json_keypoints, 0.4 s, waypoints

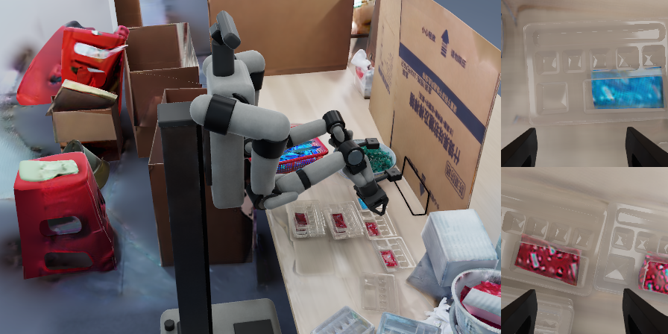R 504 -65 134, 44 8 -90, 18 -98 0, 51. L 511 164 111, 43 -2 -90, -5 -100 0, 51. Base. Camera -118 -1436 1283, 13 82 -56, 99 -15 0
{"right": {"points": [451.3, -74.6, 241.3, 497.7, -30.5, 133.7, 510.4, -100.1, 134.0]}, "left": {"points": [459.2, 166.5, 219.1, 509.5, 128.1, 111.1, 513.1, 199.5, 111.0]}, "base": [0.0, 0.0, 0.000]}

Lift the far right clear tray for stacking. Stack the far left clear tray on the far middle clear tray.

{"right": {"points": [451.3, -74.5, 241.2, 497.7, -30.2, 133.7, 510.5, -100.6, 134.0]}, "left": {"points": [459.3, 166.7, 219.2, 509.6, 127.7, 111.2, 513.2, 200.1, 111.1]}, "base": [13.0, -1.8, 0.000]}
